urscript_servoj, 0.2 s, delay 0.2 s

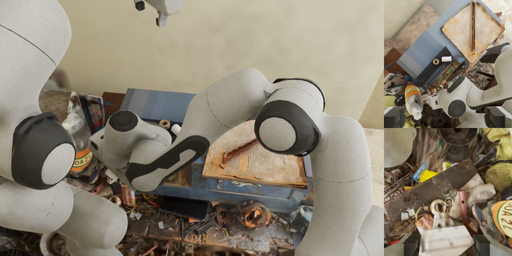R joints 36 28 34 -114 -32 152 -13, 230 312 214, 10 29 -95, 50 81 30, 51. L joints -16 -24 -5 -89 -2 64 70, 313 168 717, 0 0 -100, -73 -68 0, 78. Camera -385 -14 1090, 69 9 -72, 13 -99 0
servoj([0.6274, 0.4969, 0.6016, -1.9839, -0.5525, 2.6585, -0.2251]) # right
rq_move(88) # right
servoj([-0.2809, -0.4255, -0.0906, -1.5465, -0.0392, 1.1206, 1.2263]) # left
rq_move(2) # left

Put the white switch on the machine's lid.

servoj([0.1833, 0.3986, 0.9265, -1.8928, -0.0813, 2.2722, -0.8227]) # right
rq_move(101) # right
rq_move(0) # left
